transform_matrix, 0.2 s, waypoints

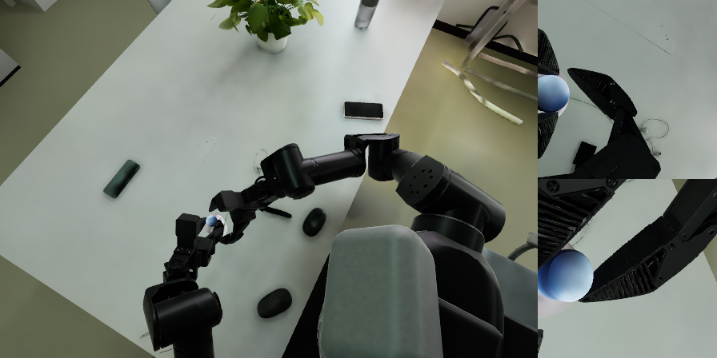R 459 -27 125, 50 56 -66, 75 -67 0, 92. L 453 -34 188, 22 -66 -72, -95 -31 0, 32. Camera 224 35 1023, 16 -30 -94, -88 -48 0
right matrix: 0.443 0.745 0.498 0.459 0.494 -0.667 0.558 -0.027 0.748 -0.001 -0.664 0.125; gripper: 0.092
left matrix: 0.227 -0.950 0.216 0.453 -0.686 -0.313 -0.657 -0.034 0.692 0.001 -0.722 0.188; gripper: 0.032

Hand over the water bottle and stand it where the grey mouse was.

right matrix: 0.444 0.744 0.498 0.456 0.497 -0.668 0.555 -0.033 0.746 0.001 -0.666 0.126
left matrix: 0.223 -0.951 0.215 0.453 -0.684 -0.310 -0.660 -0.035 0.694 0.000 -0.720 0.190; gripper: 0.013
